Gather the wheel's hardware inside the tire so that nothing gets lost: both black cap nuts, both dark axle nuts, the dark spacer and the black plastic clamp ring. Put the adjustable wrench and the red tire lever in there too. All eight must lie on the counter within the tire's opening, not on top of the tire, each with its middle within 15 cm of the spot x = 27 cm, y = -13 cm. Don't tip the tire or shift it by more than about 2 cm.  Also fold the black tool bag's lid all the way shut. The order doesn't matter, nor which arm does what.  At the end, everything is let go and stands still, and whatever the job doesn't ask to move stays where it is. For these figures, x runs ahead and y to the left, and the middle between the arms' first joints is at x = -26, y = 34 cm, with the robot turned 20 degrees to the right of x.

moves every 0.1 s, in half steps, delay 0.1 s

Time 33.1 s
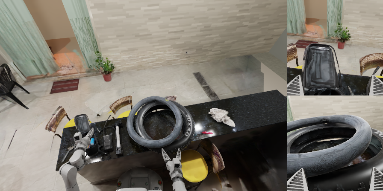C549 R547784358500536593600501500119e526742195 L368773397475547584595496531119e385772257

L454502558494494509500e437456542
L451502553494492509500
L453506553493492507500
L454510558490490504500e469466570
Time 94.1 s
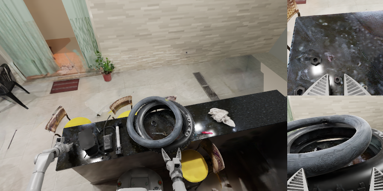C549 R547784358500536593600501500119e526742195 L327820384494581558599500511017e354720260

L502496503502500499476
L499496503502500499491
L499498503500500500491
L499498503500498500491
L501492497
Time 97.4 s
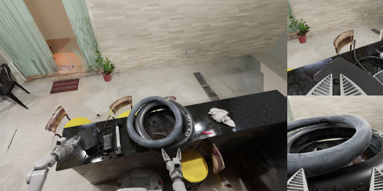C549 R547784358500536593600501500119e526742195 L364778383524552582596499472010e360727230

L566486522509510499491
L565488525503508501491
L568488525500508500491
L570490524500508500491
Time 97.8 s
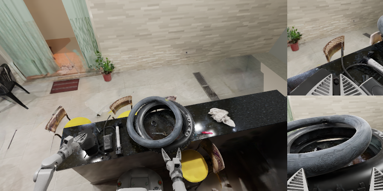C549 R547784358500536593600501500119e526742195 L377777387530549582594500466010e360729232

L572492523500508500491
L572492523500508500491
L570494524500508500491
L571494526498508501491
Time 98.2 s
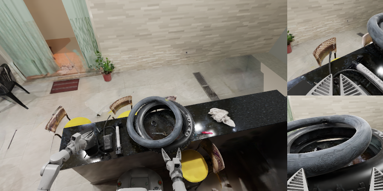C549 R547784358500536593600501500119e526742195 L393776392535549580592500460010e358728239

L568494525498508501491
L568492525500510500491
L570494524500510500491
L569490527500508500491
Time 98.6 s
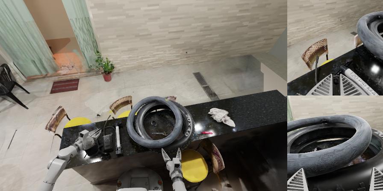C549 R547784358500536593600501500119e526742195 L405776395539550577589500455010e356727247

L570488529500508500491
L570488529501510502491
L566486529503508501491e496494553
L564484530503508501491e497496554
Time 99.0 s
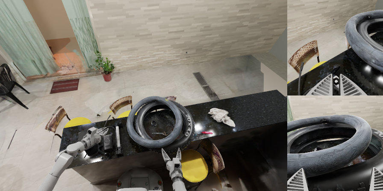C549 R547784358500536593600501500119e526742195 L421777400544551574586499449010e354725258

L567482531503508501491
L564484530501508502491
L564480533503508501491
L562476534504508502491e506510562
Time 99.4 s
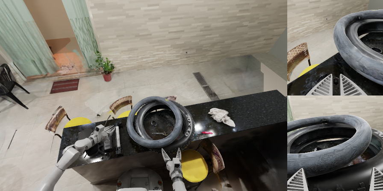C549 R547784358500536593600501500119e526742195 L436778404549552570582499443010e355725270

L560474535504508502491e510530560
L564470537504508500491
L562472539504506500491
L560476538506506501491
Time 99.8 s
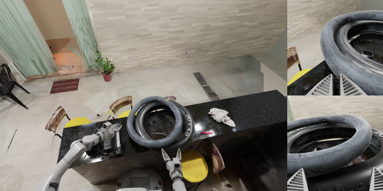C549 R547784358500536593600501500119e526742195 L450777409553552567579499438010e357729282

L563478536504506502491
L564484533503506501491
L564484530503506501491
L565492527502508499491
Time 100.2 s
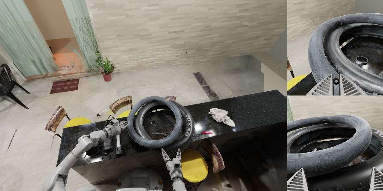C549 R547784358500536593600501500119e526742195 L463776414556552564575500434010e362734294

L568496525500508500491
L567500524500508500491e540530555
L568502521499506503491e545530556
L574510512495506503491
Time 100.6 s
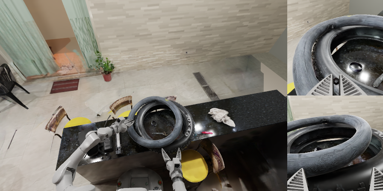C549 R547784358500536593600501500119e526742195 L475777417559552561572500431010e369738304

L571508514496504505491
L565510516493500507491
L567518512489496509491
L573518506488496510491
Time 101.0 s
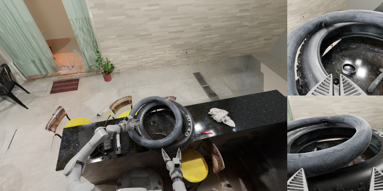C549 R547784358500536593600501500119e526742195 L490782420555560558573500431010e382741317

L575522499488498510491e571488566
L573524496488498510491e570478562
L563520505489496512491
L567524500489498512491
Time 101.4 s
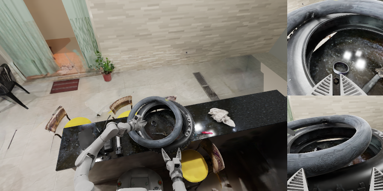C549 R547784358500536593600501500119e526742195 L503788420549569554574500433010e397740328

L571530493488498510491
L570530491488498510491e573466544
L568536492486498511491e570450543
L558530513490494511491
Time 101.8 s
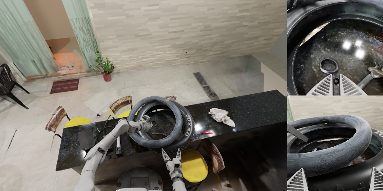C549 R547784358500536593600501500119e526742195 L516797418542577548576500435010e412735336

L557530511489496509491
L553542509492498505491e562458522
L544546517e547464515
L533542522
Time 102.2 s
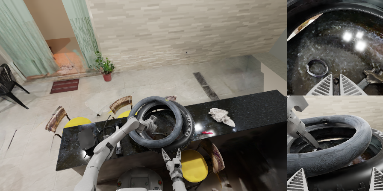C549 R547784358500536593600501500119e526742195 L525806419538581544576499435010e423730340

L520526516
L515526512
L511528514e524486504
L510528512e524486504
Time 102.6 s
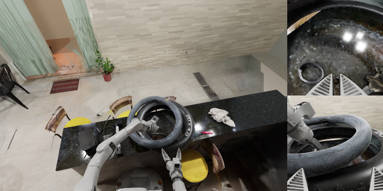C549 R547784358500536593600501500119e526742195 L528812422538581545576500436010e427728340

L506516513
L505514508
L504514510
L504512507
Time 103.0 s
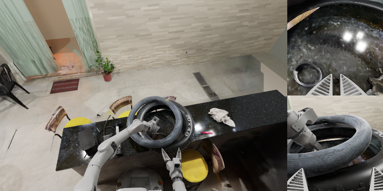C549 R547784358500536593600501500119e526742195 L529816424538581545577499436010e430726341

L502510506
L502510506
L502510506
L502508506
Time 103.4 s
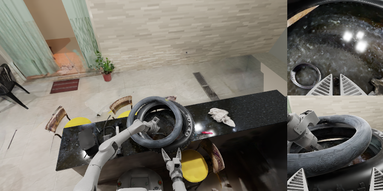C549 R547784358500536593600501500119e526742195 L530818424538581545577499436010e432726341

L500504504499500503514
L499500503499500503513
L499498503501500502512
L496502500
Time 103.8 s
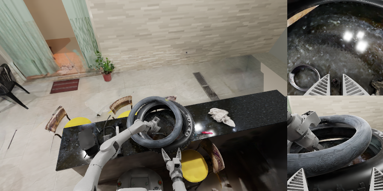C549 R547784358500536593600501500119e526742195 L531818425538581545577500436020e434725341

L496502500
L494502502
L494502502
L496502500
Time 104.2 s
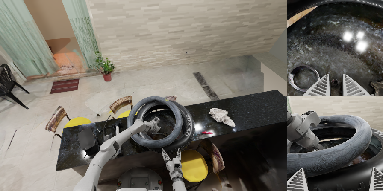C549 R547784358500536593600501500119e526742195 L531818425538581545577500436021e433725341

hold
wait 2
L495480492
L489460486
L479434475
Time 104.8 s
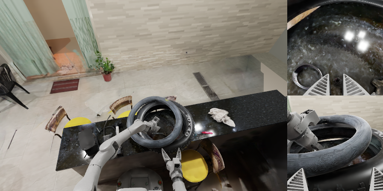C549 R547784358500536593600501500119e526742195 L529814424537581546577501436021e430726341

L468420468
L449412468502500496500
L435414468506498494500
L416426473511496491500
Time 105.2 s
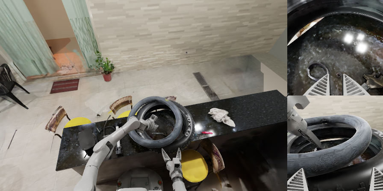C549 R547784358500536593600501500119e526742195 L518794418539578549578500437021e413729338

L406436475512496490500e378518464
L398444477512496490500e371502457
L394438489514492489500
L407452488512492490500
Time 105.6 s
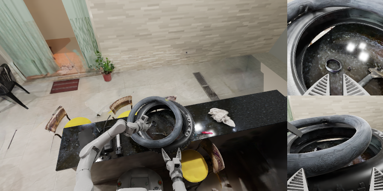C549 R547784358500536593600501500119e526742195 L502782415543571556579501439021e395731332

L423472483511496491500
L434478483509498492500e420486444
L432482486506494494511e426478447
L427478490506492494511
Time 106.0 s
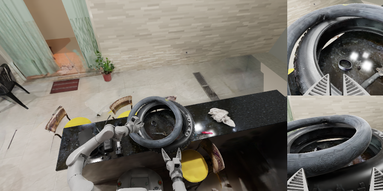C549 R547784358500536593600501500119e526742195 L485776412544564563582501442027e377731319

L431482485506494494507
L431492480501494497500
L425494483497492499500
L430492483497492499500
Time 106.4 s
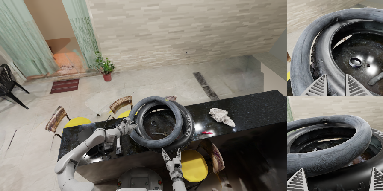C549 R547784358500536593600501500119e526742195 L473773410542562566584501446031e368727310

L432496482499492498500
L431500480497492499500
L432504479497494499500
L432504482497494499500
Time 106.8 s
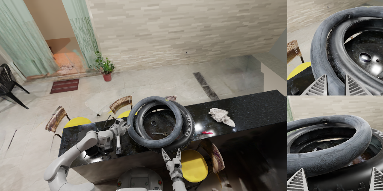C549 R547784358500536593600501500119e526742195 L457772406538563568587500450031e360720297

L428510480497492499500
L431510480497492499500e478478436
L431514477497492499500e483484435
L433530469493492500500
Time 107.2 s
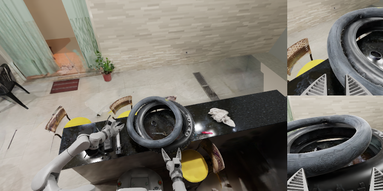C549 R547784358500536593600501500119e526742195 L442771404534562570590501456031e356713285

L432532472493492500500
L432524475494494499500e494484438
L430530471493492500500e495538444
L431552463488492500500
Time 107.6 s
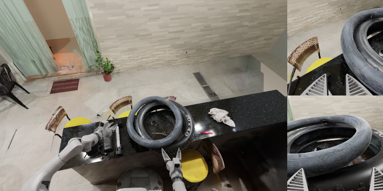C549 R547784358500536593600501500119e526742195 L428771401530563572592501461031e354713273

L436540467492492498500
L433528474493492497500e503568453
L435526473493492497500e505558456
L434516478496492498500
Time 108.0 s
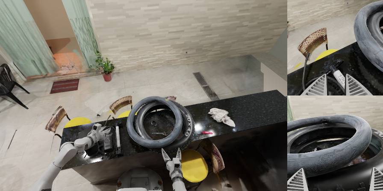C549 R547784358500536593600501500119e526742195 L414774397526565572594500466031e354723264

L434516478497492499500
L434518478496494498500
L434516478496494498500e500494455
L431514477496492498500e500484455
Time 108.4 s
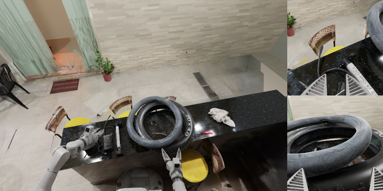C549 R547784358500536593600501500119e526742195 L401775394523565573595500470031e355727257

L434518478497492499500
L433516481497492499500
L432514479496492498500e502488466
L433512481497492499500e500480467
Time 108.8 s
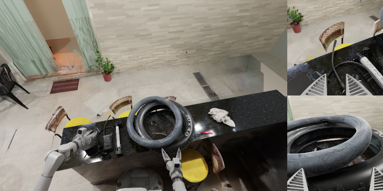C549 R547784358500536593600501500119e526742195 L385777391518566573597500476031e355725249

L433514481497492499500
L433512481497492499500
L430508483499492498500
L431510480499494498500e502482473
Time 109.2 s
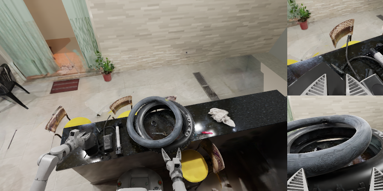C549 R547784358500536593600501500119e526742195 L371778387514567573598500481031e355723244

L431512480499494498500e502478473
L432516479497494499500
L432512479497492499500
L431510480500492500500
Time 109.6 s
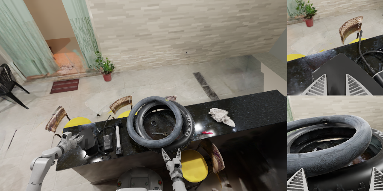C549 R547784358500536593600501500119e526742195 L359781384511568572599500486031e356721240

L432510482500492500500
L432512479499492498500
L432514479500492500500
L434516478500492500500
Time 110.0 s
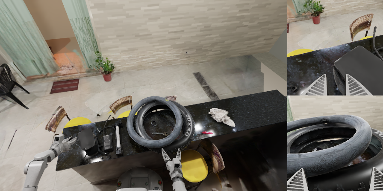C549 R547784358500536593600501500119e526742195 L345784380506569572600500491031e356720237

L436518474496486498500
L435520473491478496500
L445520473489478498500
L450522473489478498500
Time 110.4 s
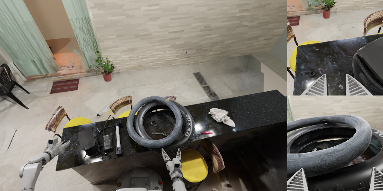C549 R547784358500536593600501500119e526742195 L331789373496573568600500506031e356719237

L448528471489478498500e495488508
L454528472489480498500e494480509
L454538477487480499500
L456546483489478498500
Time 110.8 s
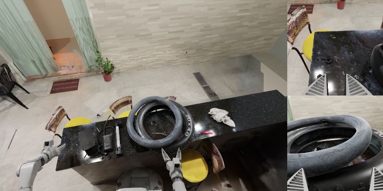C549 R547784358500536593600501500119e526742195 L322795368488578561598500519031e356718239

L461542487491480496500
L476520496494488499500e495482515
L487518506e495474510
L489526509
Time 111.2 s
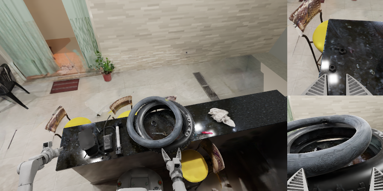C549 R547784358500536593600501500119e526742195 L316802367483581556596501528031e355718243

L494530509
L490520511
L492514510
L495510510
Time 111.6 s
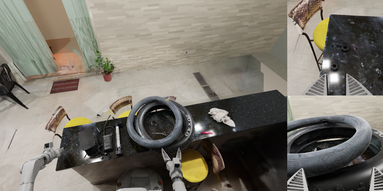C549 R547784358500536593600501500119e526742195 L315808367484582555596500528031e354716245

L496506509
L496504509
L496506509
L496506509
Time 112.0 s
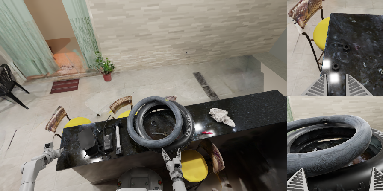C549 R547784358500536593600501500119e526742195 L314810368484582555596500528031e354716246

L496504509
L497500507
L499496506
L499496506
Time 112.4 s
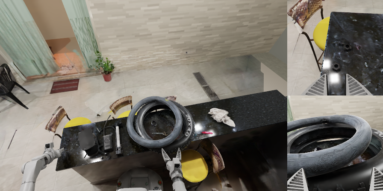C549 R547784358500536593600501500119e526742195 L314811368484582555596500528031e354716247

L499496506
L499496506
L500496504
hold
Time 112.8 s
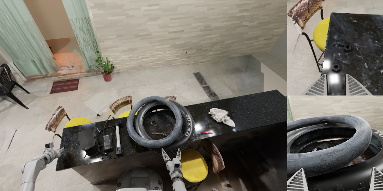C549 R547784358500536593600501500119e526742195 L314811369484581556596500528031e354716248

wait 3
L495516518
L489532535
L488522541
L491506541
L497506528e500510522
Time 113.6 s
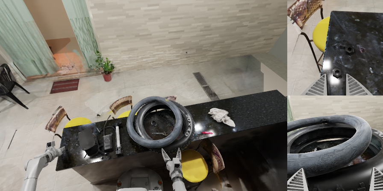C549 R547784358500536593600501500119e526742195 L311817374483582555596501528031e353716254

L498508520e500518512
L497508514
L496508509
L497504507
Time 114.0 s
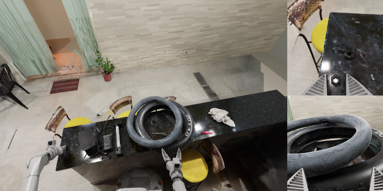C549 R547784358500536593600501500119e526742195 L311819377484581556596500528031e353718257

L499504506
L499504503e502518499
L499504503e502520496
L506502501501500497469
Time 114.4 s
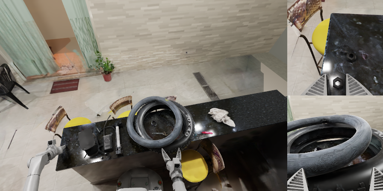C549 R547784358500536593600501500119e526742195 L310819378483581556596500528024e354719258

L504502500501500497469
L502504496500500500484
L500504496498500501484
L500504496498500501484
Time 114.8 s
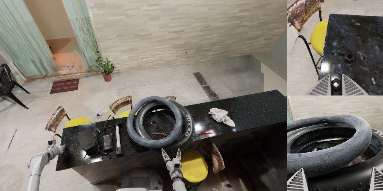C549 R547784358500536593600501500119e526742195 L311819379484581557596500528016e354720258

L502496492
L501490487
L506476480
L508468469
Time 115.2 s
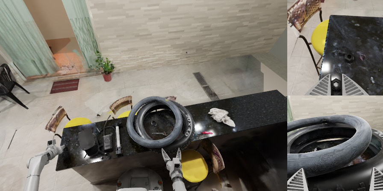C549 R547784358500536593600501500119e526742195 L311815377484581557596500528016e354720254

L516446461503508501490
L521428458507514500490
L529418460507516500490
L535412461506516501490
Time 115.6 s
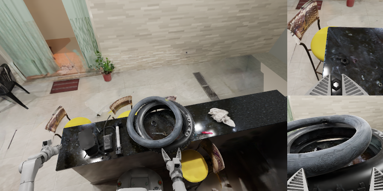C549 R547784358500536593600501500119e526742195 L314798372487577562598500521016e355718244

L533416474506516501490
L532430480506514501490
L519464488503506501490
L507494493
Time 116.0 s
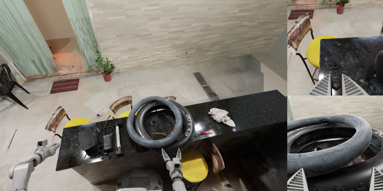C549 R547784358500536593600501500119e526742195 L319784368492574567599500513016e356715236

L503502498e499490498
L504500500e500490500
hold
L502498503
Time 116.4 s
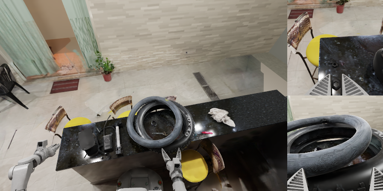C549 R547784358500536593600501500119e526742195 L319784367491575566599500513016e356715235

L502498503
hold
hold
hold
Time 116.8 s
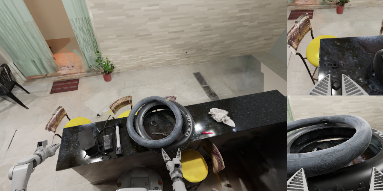C549 R547784358500536593600501500119e526742195 L320784368492574567599500512016e357715234

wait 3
L519494504503506501490
L538490507507512500490
L556486510512516500490
L563486510514518500490
L553488509512516500490
